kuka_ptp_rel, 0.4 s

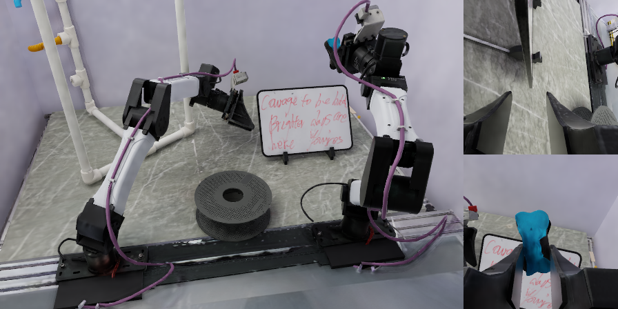R joints -21 43 45 3 -31 -4, 304 -328 358, 98 19 9, 18 -98 11, 29. L joints -31 148 130 -35 66 8, 395 -115 101, -28 -91 -32, -76 1 65, 41. Camera -601 100 752, 79 -13 -60, -16 -99 0

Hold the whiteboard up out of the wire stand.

R: PTP_REL {A1 0.00, A2 0.00, A3 -0.21, A4 0.00, A5 0.00, A6 0.00}
R: GRIP(0.0)
L: PTP_REL {A1 -2.27, A2 1.27, A3 0.60, A4 4.11, A5 -1.65, A6 -3.62}
L: GRIP(40.0)
